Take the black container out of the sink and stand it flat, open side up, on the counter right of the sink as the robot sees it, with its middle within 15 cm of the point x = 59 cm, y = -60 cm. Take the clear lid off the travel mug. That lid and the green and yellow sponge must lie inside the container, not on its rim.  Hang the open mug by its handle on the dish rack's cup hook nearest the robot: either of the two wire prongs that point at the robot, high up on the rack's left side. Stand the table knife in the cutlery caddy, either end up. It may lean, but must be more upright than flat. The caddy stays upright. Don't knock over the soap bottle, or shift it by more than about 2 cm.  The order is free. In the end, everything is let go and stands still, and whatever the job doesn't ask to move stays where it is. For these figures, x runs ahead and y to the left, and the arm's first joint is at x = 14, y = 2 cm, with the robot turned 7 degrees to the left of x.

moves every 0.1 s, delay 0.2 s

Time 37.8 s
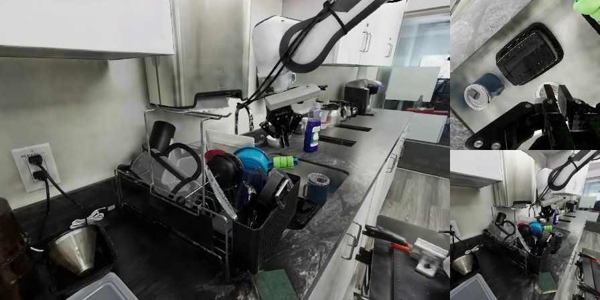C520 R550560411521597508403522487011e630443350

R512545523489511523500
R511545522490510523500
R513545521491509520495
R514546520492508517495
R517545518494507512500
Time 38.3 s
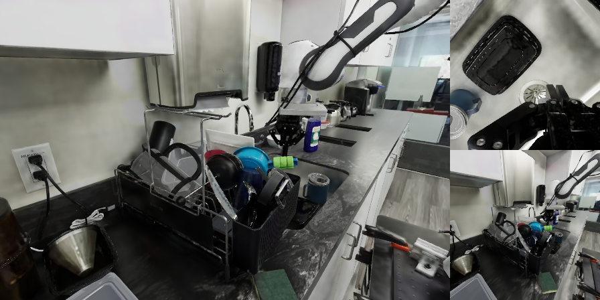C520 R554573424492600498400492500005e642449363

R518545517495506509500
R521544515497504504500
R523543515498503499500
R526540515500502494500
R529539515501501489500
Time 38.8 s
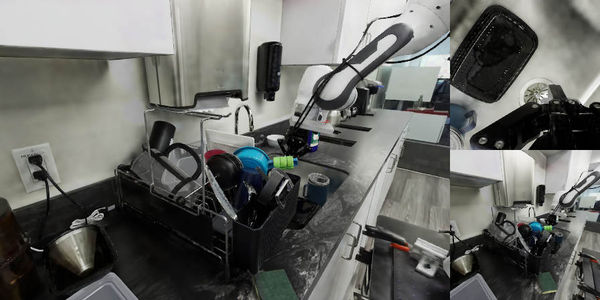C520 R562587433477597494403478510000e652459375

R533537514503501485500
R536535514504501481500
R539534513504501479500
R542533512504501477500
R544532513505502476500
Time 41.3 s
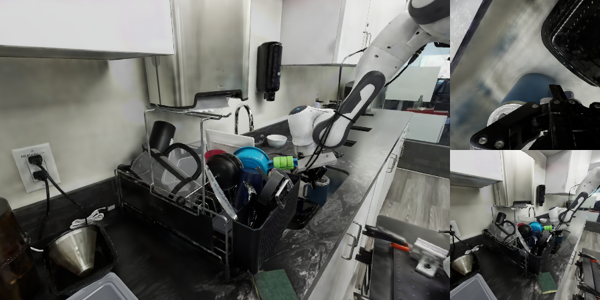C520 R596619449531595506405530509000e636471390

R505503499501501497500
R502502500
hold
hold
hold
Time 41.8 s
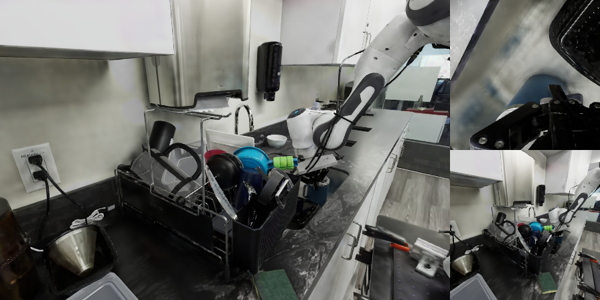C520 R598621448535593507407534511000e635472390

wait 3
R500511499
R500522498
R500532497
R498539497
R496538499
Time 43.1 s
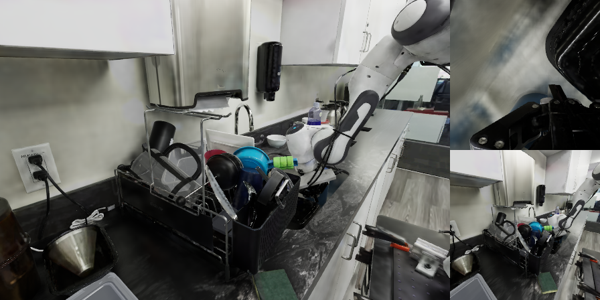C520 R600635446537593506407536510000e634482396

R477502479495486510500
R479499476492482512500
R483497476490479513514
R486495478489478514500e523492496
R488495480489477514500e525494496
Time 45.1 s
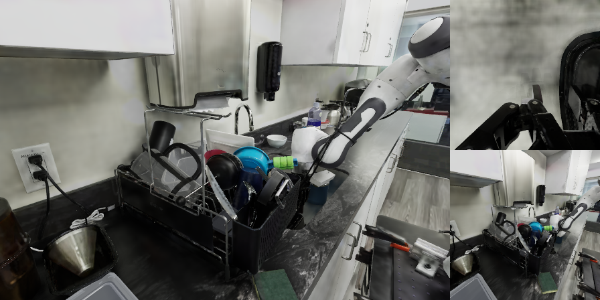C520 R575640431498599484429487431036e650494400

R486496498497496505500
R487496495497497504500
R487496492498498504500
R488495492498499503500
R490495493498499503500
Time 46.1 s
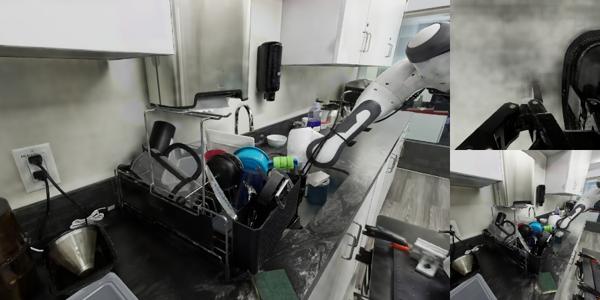C520 R570640430495598481432483428035e650497401

R494495496
R494496495
R495496495
R495497495
R495497495
R495497495
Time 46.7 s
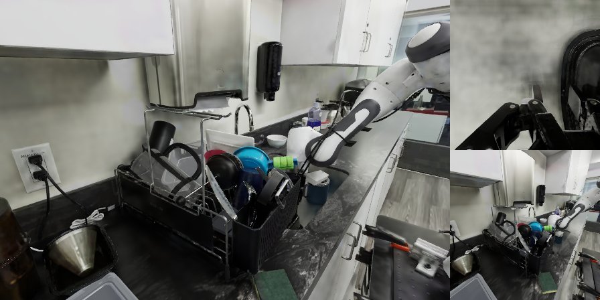C520 R570640431495598480433482428035e650497401

R496497494
R496497494
R496497494
R496498494
R496497494
R495494495496500505500
R494490495493500508500
R493482494488500513500
R492476493484501517500
R490475492481501520500
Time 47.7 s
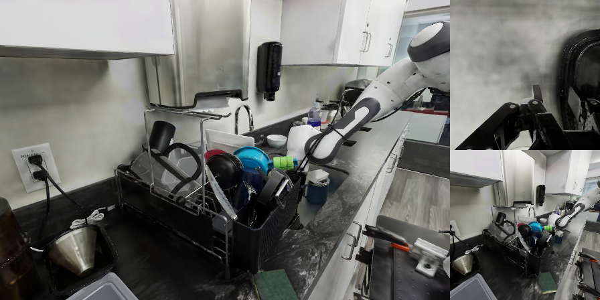C520 R569637430492597477434477428035e652497400

R489476491479501522500
R488479490479501522500
R488481490478501522500
R486482489478501522500
R486483488478501522500
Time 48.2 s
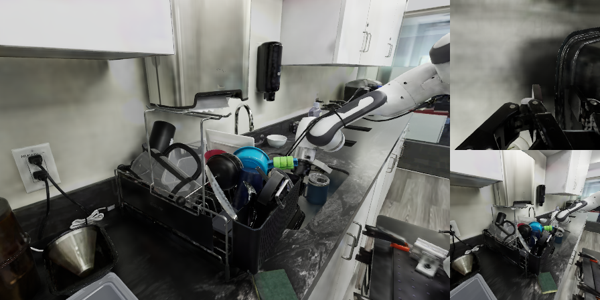C520 R568626428473585455442449437035e665503398

R485484487479501521500
R485485487479502521500
R486483488479502520495
R488480490480501519495e502533500
R488477488484501515500e500518500
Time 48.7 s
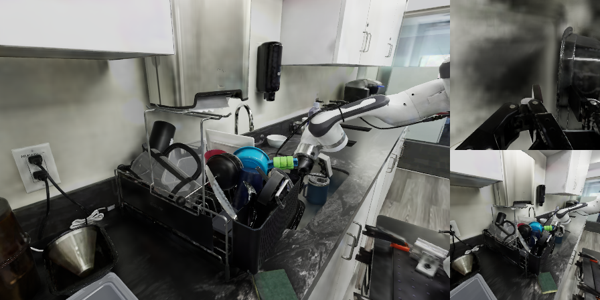C520 R564616424454561436459421454035e672515396

R489475488488501510500
R491476488492501506500
R492476487494500504500
R494481484495500503500e503491499
R495486482494500503500e503491499
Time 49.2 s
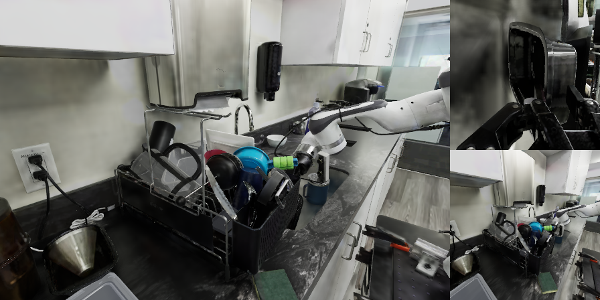C520 R556604418444538426475407472030e672522396

R497490482494501503500
R498493482495500502500
R503499488
R506504494
R509507499
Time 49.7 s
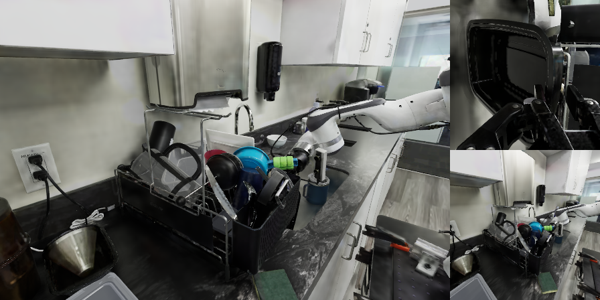C520 R550595412442526423483404480030e672521396

R510509501501501497500
R510509502501501497500
R510509502501501497500
R510509502501501497500
R509509501501501497500
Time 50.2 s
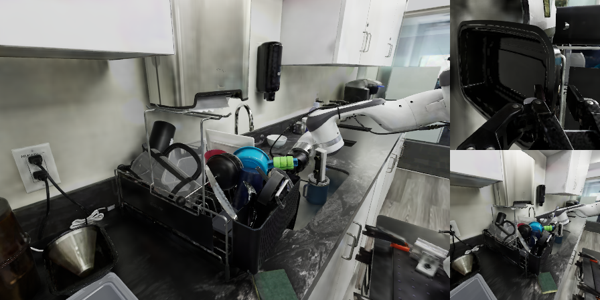C520 R549594411442525423484403481030e672521396

R506507500
R504505499e499491501
R501503499
hold
hold
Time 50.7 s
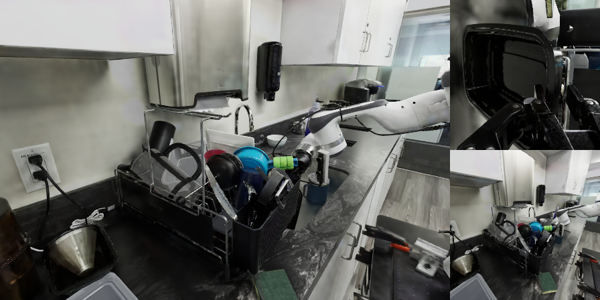C520 R552596411441525424482403482030e674521396

hold
hold
R498501500
R498500500
hold
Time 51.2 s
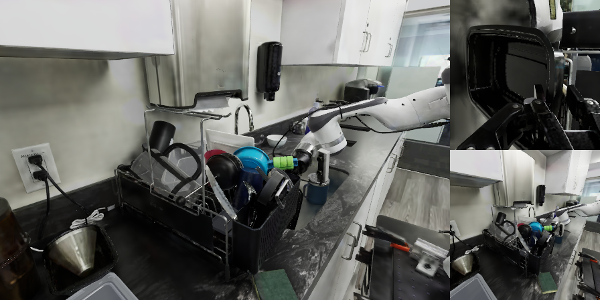C520 R552596411442528424481404480030e673519396

R499499501
R499499502
R499499502
R500499502
hold
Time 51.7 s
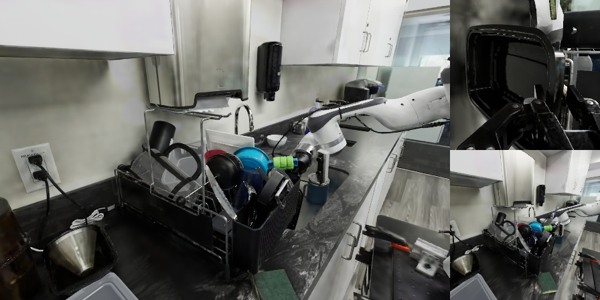C520 R552596410442528424481404480030e673519396

hold
R500498501500500501476
R500496501500500501476
R501491501500500500473
R502487502500500500483e500488500
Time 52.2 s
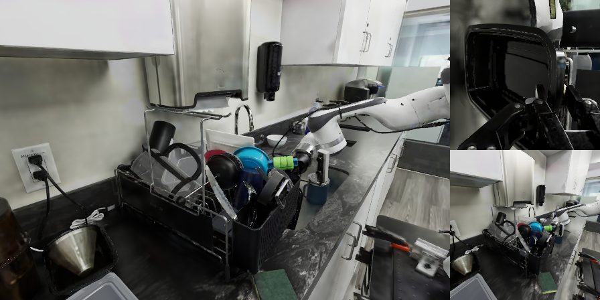C520 R552596411441527424481404480023e673519396

R506485503501499499486e501485499
R510484504501499498488
R514478505502498498490
R515469506500498499490
R517461507500498499490
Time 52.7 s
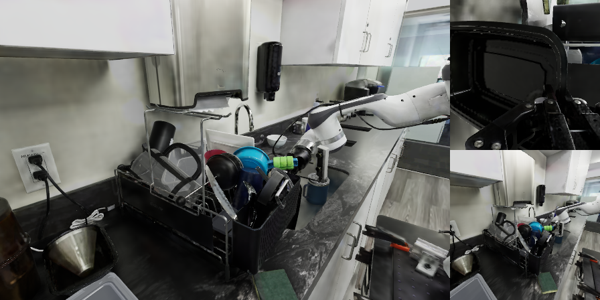C520 R551592413440527425482404480010e673516396

R519457509
R517467506
R513479502
R509489498497500498490
R505494495497500498490
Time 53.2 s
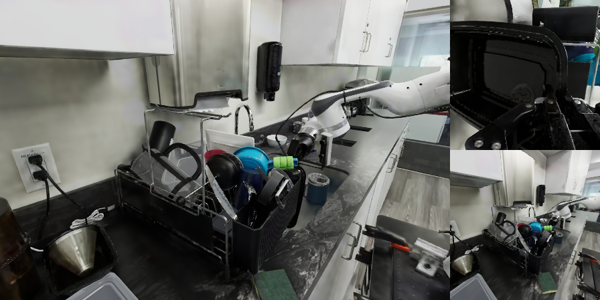C520 R555581417441528425483404477010e674510394

R504495495496500499490
R505495495496500499490
R504495496497500499490
R503496497
R501496498
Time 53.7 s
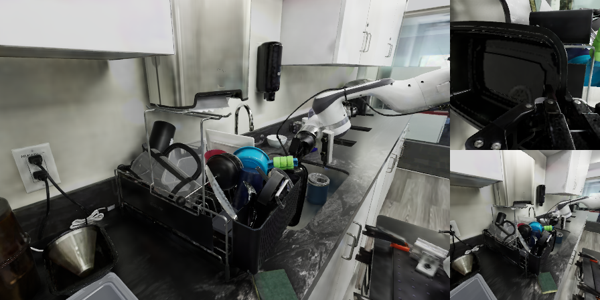C520 R556580417442528424481404479010e675508394

R500498499
hold
hold
R498501500
R498501501
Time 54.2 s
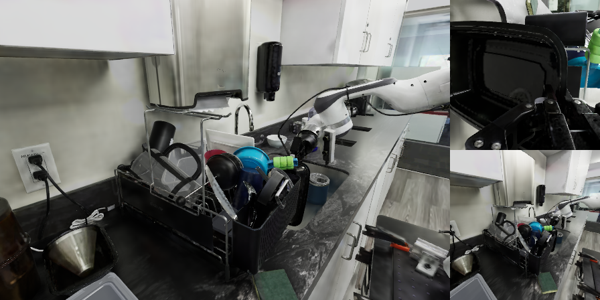C520 R557578416441527424481404480010e676508393

R499502501
R500502501
R500502502
R500501502
R500501502
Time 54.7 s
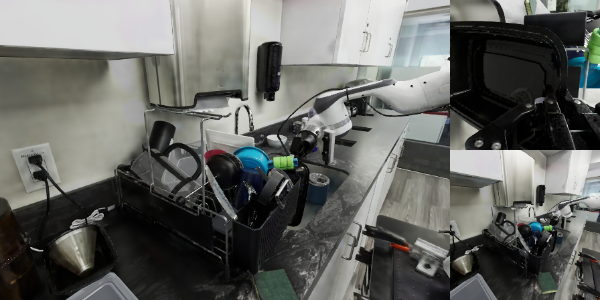C520 R557578416441527424482404480010e676509393

R500501502
R500501502
R500501502
hold
hold
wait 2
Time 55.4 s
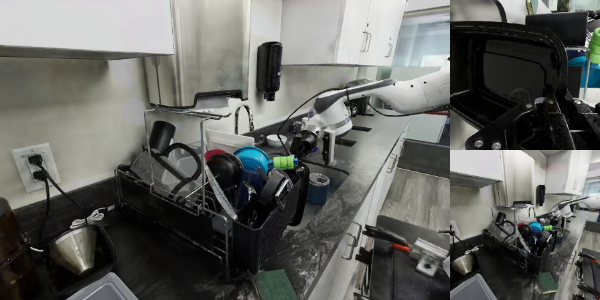C520 R557579416441527424481404480010e676508393

hold
R502492511505501494490
R506484522511501488490
R509477531516502483490
R513473535519502479490
R517473536521501476490
R519474535522501474490
R521478535522501474490
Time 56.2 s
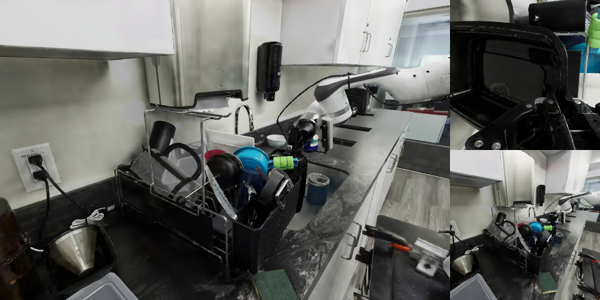C520 R557572426443542430470409470010e675502392

R521482535522502474490
R523487535522502474490
R526491535521503474491
R529495534521503475490
R532497534521503475490
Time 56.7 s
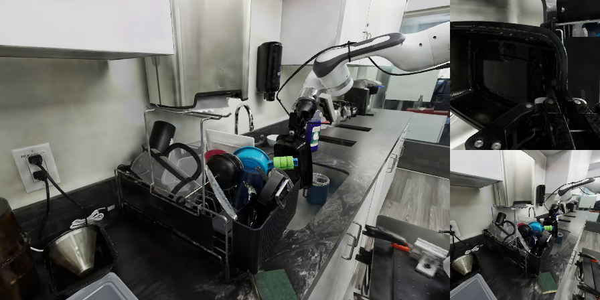C520 R564564438456571445447430453010e669483388

R536501534521504475490
R539504533521504475490
R542508531521504475490
R544510529520504475490
R546512526520504475490
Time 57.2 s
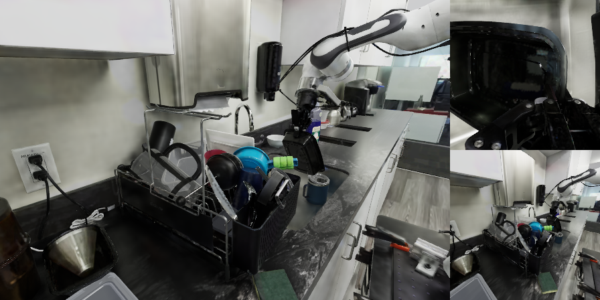C520 R574563451475590465429458443010e662471383

R546513524520504476490
R547513523519504477491
R547513522519503478490
R547513521518502479490
R547513520517501479491
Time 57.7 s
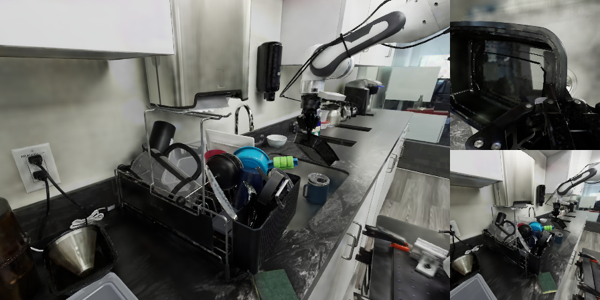C520 R588569462498599486419491442010e656464379

R546513518516500480490
R545512517516499481490
R544512516515498483490
R544512515515496484490
R544513514513495485490
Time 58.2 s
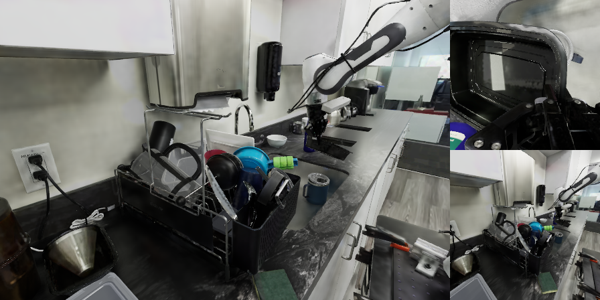C520 R604577470520598505419519444010e652461378

R544513512512493486490
R543514510510491487490
R542515509509490488490
R541516508508489489490
R539518507507488489490
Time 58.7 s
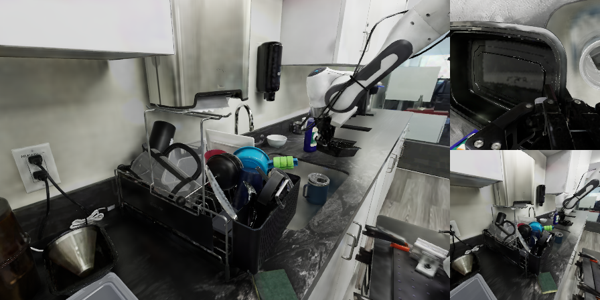C520 R620585477535592520428540443010e652462379

R536518506506488491490
R530518505505489492490
R524516504504490494490
R517515503503492495490
R511513502502494497490
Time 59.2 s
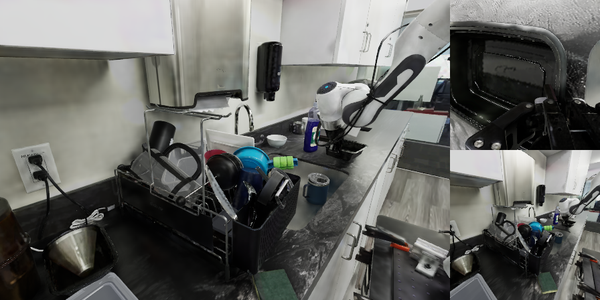C520 R634593480543585532442553438010e654463380

R507511502502495497490
R505509501501496498490
R502508501501497499490
R501507501
R500507502
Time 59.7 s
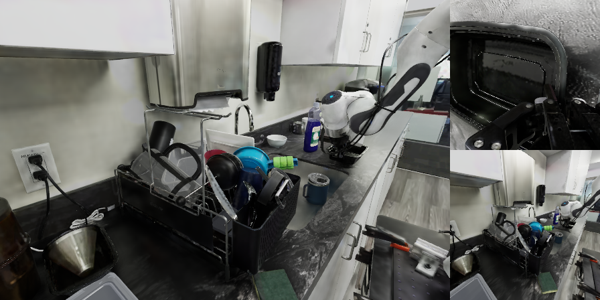C520 R639598481544582537448556436010e655466382

R500508502
R499507503
R499505503
R499503503
R499503503
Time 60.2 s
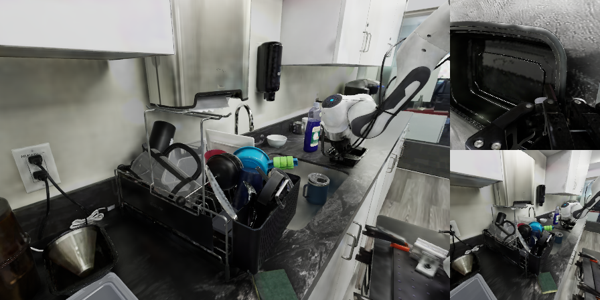C520 R639601480544582537449557435010e656467383

R499503503
R499503503
R499503502
R499503501
R499503500
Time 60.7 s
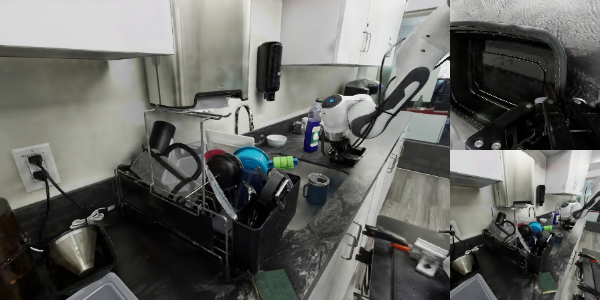C520 R639601481544581538450557435010e655467383

R499503499
R499503499
R499503498
R499503498
R499503498
R499503498500500500517
R499503498500500500517
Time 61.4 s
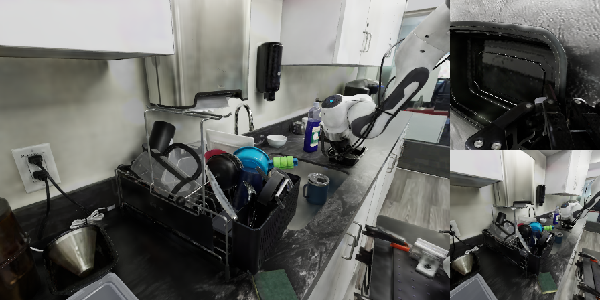C520 R639601482544581538450557435010e655467383

R499503498499500500516
R501499499500500500507
R502494501
R502492503
R502492502
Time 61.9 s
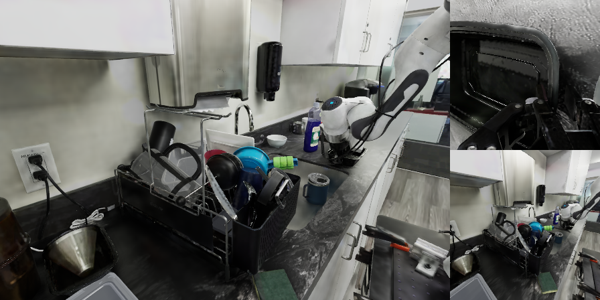C520 R639604481543582537449556435027e655468384

R502493501
R502494500
R501495499
R501496498
R495488493
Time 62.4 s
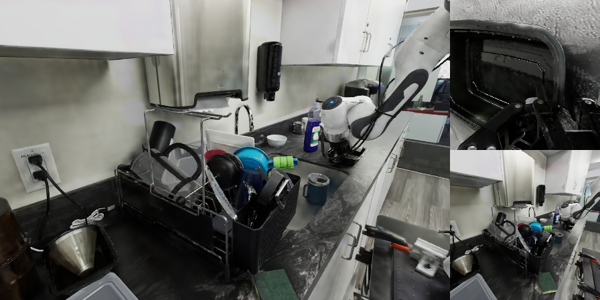C520 R639602482543582538449557435027e655468384

R490480488
R486472483
R486468478
R487466475
R488466474497501498500
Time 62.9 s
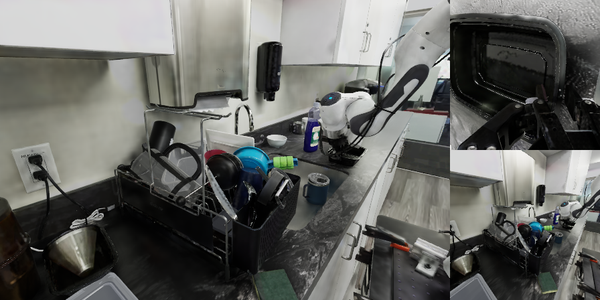C520 R635597481542581540449558436027e653465381

R494476478497501498500
R500485483497501498500
R505494487497501498500
R506500489496501498500
R505502491496501499500
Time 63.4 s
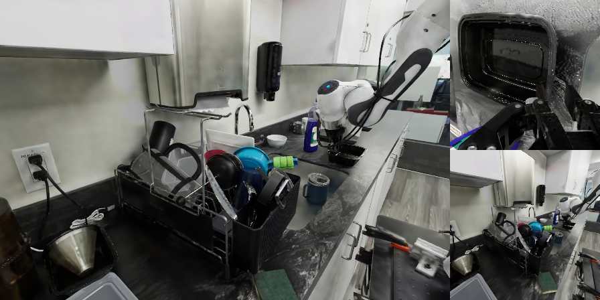C520 R630587477543581541449559437027e649458375

R504502492496501499500
R503501495
R502500497
hold
hold
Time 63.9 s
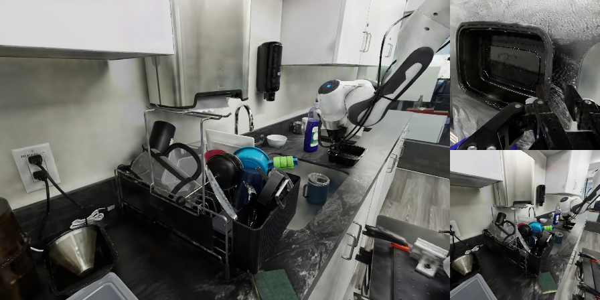C520 R631588475544582538449557436027e650457374

hold
R499500499e499499500
R497503497499501501500e497500500
R495507492496502502500e495500502
R491512488494503504500e491500503
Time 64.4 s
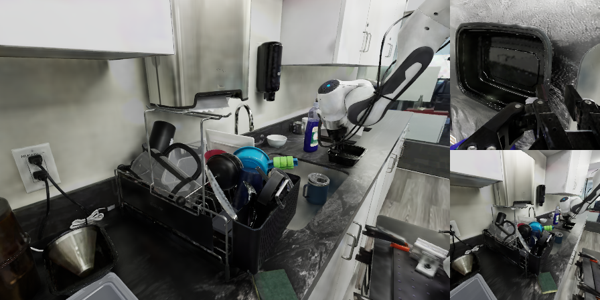C520 R632588474544582537449557435027e649457374

R487516485492504505500e486501505
R482519483491505506500e482501506
R478520482491506508500e478501507
R476520482491507509500e476501506
R475519483491508510500e474501506
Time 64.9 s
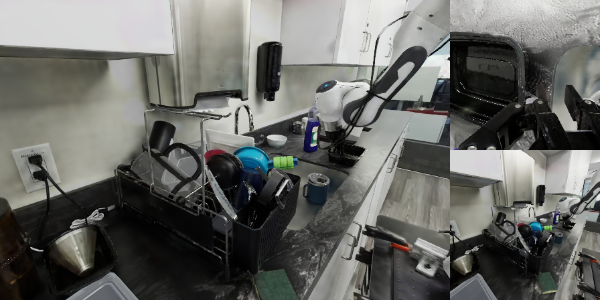C520 R628593467541588525442547433027e647457375

R473517484491509510500e473502506
R472515487492510511500e472502505
R471513491493511511500e471502504
R471510496494511511500e470502504
R472508500496511511500e470503503
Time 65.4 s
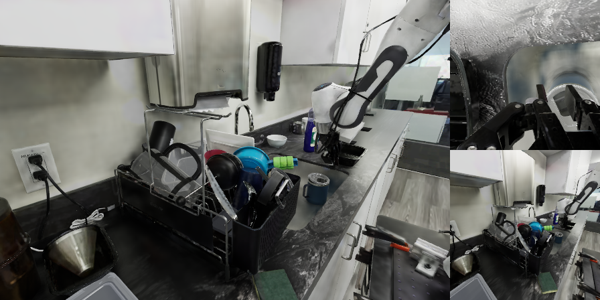C520 R618600458531595507428528436027e639457376

R472506504498511511500e470502501
R474503508500511511500e471502500
R476501511501510510500e472502499
R478499513502510509500e474502498
R481497515503509508500e476502498
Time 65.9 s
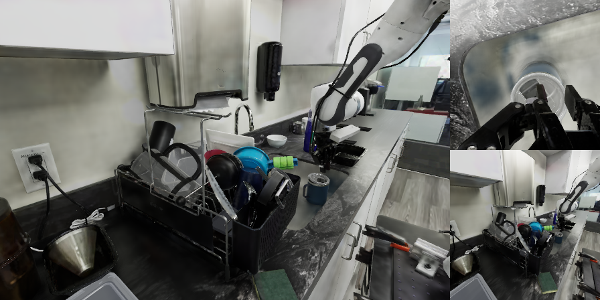C520 R607602455515599496415511448027e629457376

R483497516504508507500e478502498
R486496516504507505500e480502498
R489497515504505504500e483502498
R492497514503504503500e485502499
R495499512503502502500e489503500
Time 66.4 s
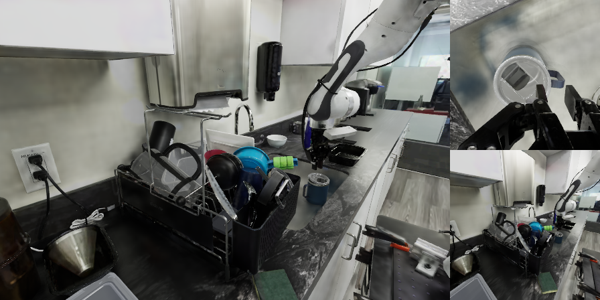C520 R600601458502600497409501459027e622457375

R498500510e492503501
R500501508
R501502507
R501502507
R501502507
